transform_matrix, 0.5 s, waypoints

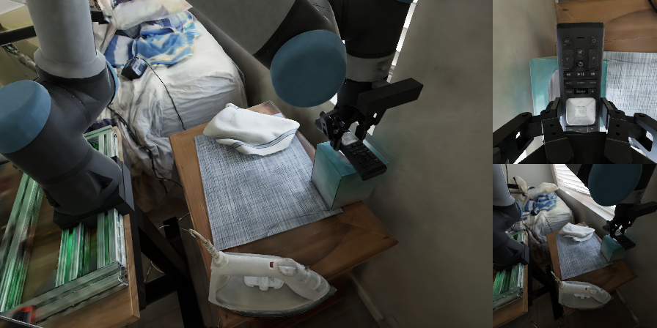R 557 -180 182, 0 0 -100, -99 10 0, 45. Camera 248 -468 559, 18 65 -74, 91 -39 -13
matrix: -0.105 -0.994 0.004 0.557 -0.994 0.105 -0.003 -0.180 0.003 -0.005 -1.000 0.182; gripper: 0.045

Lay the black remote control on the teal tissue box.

matrix: -0.105 -0.994 -0.002 0.557 -0.994 0.105 -0.001 -0.178 0.001 0.002 -1.000 0.178; gripper: 0.005
